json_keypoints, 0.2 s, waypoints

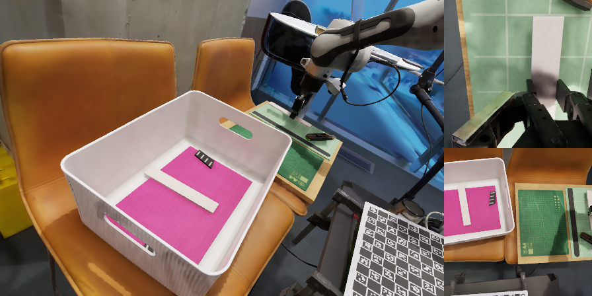R 611 -454 63, -1 2 -100, -2 100 2, 30. Camera 455 442 440, 33 -73 -60, -77 -57 27
{"arm": {"points": [612.0, -456.6, 183.1, 612.0, -478.6, 62.6, 610.8, -429.0, 63.7]}}

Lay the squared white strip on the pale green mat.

{"arm": {"points": [610.7, -456.2, 180.0, 610.1, -463.6, 59.8, 609.8, -443.6, 60.3]}}
